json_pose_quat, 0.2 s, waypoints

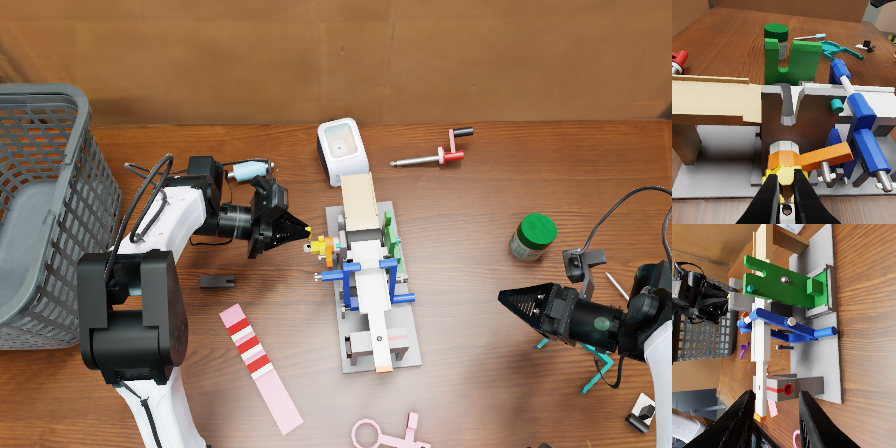R 249 -220 200, 47 75 -46, 3 -54 -84, 26. L 399 97 152, 2 -94 -35, -99 -8 14, 8. Camera 20 36 866, 48 0 -88, -2 -100 -1
{"right": {"position": [0.249, -0.220, 0.200], "rotation": [0.470, -0.848, 0.107, -0.219], "gripper": 0.026}, "left": {"position": [0.399, 0.097, 0.152], "rotation": [0.427, 0.628, -0.529, 0.378], "gripper": 0.008}}

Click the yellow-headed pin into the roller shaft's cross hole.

{"right": {"rotation": [0.468, -0.849, 0.104, -0.221], "gripper": 0.028}, "left": {"position": [0.399, 0.099, 0.146], "rotation": [0.422, 0.629, -0.534, 0.376], "gripper": 0.000}}
